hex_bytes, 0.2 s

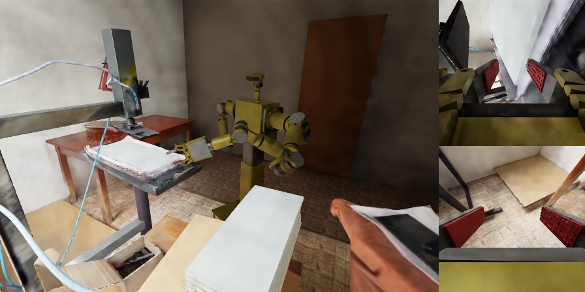R -440 877 1630, -65 66 -38, -51 0 86, 83. L -225 398 923, -91 38 19, 37 93 -8, 49. Base. Camera 774, 0 34 94, 100 0 0

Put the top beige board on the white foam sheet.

8008008008008008000008007827AA8008008005CC800800800
